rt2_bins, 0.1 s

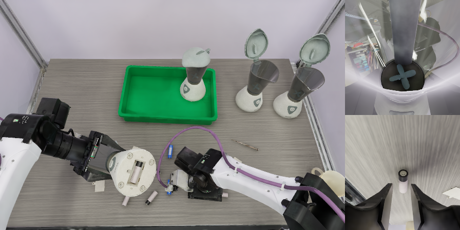R 178 -138 32, -2 -6 -100, 99 -11 -1, 27. L 204 140 254, -3 -74 -67, 89 -32 32, 61. Camera -3 7 850, 50 -1 -86, -1 -100 1

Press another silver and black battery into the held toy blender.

0 128 128 128 128 128 128 175 128 128 128 128 128 128 194
